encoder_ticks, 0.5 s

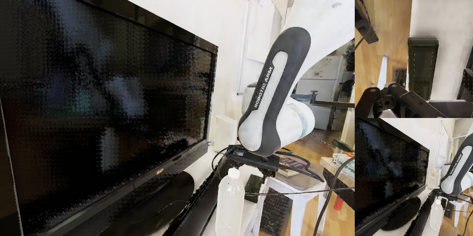R joints 37 49 -33 -141 64 171 57, 148 369 77, 28 -9 -96, 31 95 0, 82. Camera -453 505 410, 95 22 -22, 23 -97 4
2469,2602,1672,444,2777,3995,2696,82

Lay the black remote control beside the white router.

2506,2598,1658,424,2770,3987,2732,82
